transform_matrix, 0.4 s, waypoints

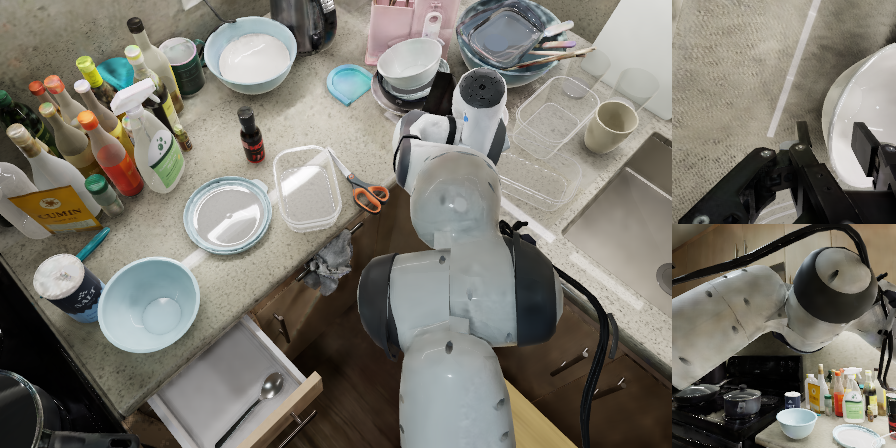R 494 -680 65, 17 -43 -89, 33 -82 46, 37. Camera 173 30 1000, 34 -32 -88, -68 -73 0
matrix: 0.927 0.333 0.173 0.494 0.376 -0.821 -0.429 -0.680 -0.001 0.463 -0.886 0.065; gripper: 0.037

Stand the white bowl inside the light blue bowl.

matrix: 0.926 0.335 0.173 0.494 0.377 -0.821 -0.429 -0.680 -0.002 0.462 -0.887 0.065; gripper: 0.000
